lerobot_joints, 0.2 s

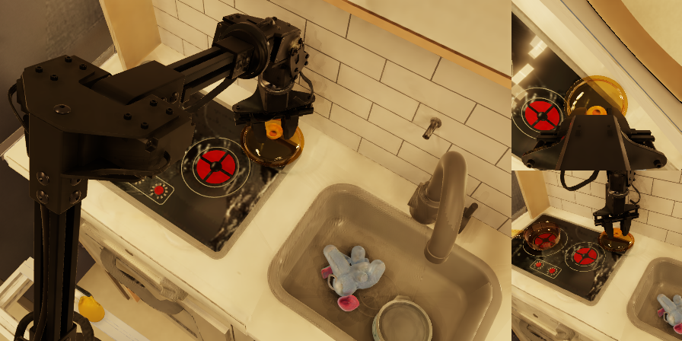R joints 1 29 1 2 60 -44, 373 5 39, -2 0 -100, 68 -73 -2, 23. Camera 41 -176 601, 41 26 -87, 53 -85 0
{"j1.pos": 1.1, "j2.pos": 28.6, "j3.pos": 1.5, "j4.pos": 1.9, "j5.pos": 59.8, "j6.pos": -43.6, "grip.pos": 46}

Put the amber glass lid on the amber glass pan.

{"j1.pos": 1.1, "j2.pos": 24.9, "j3.pos": 0.7, "j4.pos": 1.7, "j5.pos": 61.4, "j6.pos": -43.4, "grip.pos": 0}
